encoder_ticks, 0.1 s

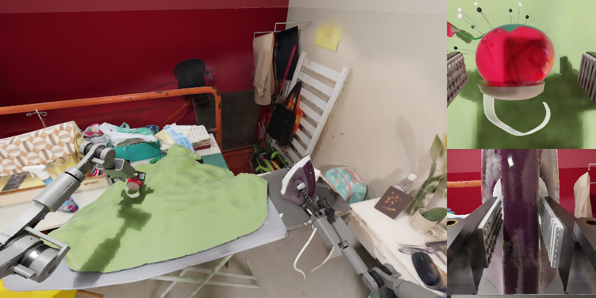R joints -82 82 73 -41 18 -66 16, 641 -333 92, 88 36 29, 38 -92 -1, 29. L joints 37 88 -86 -54 -15 72 -14, 749 395 74, 49 -5 -87, -11 -99 0, 79. Torso joints 206. Base. Camera 55 -2 724, 82 0 -58, -1 -100 -1
1119,2976,2878,1581,2256,1300,2233,29,2469,3053,1065,1434,1872,2869,1885,79,206,0,0,2048

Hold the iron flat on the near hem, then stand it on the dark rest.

1104,2960,2875,1514,2274,1349,2220,0,2470,3046,1063,1386,1870,2916,1878,80,206,0,0,2048
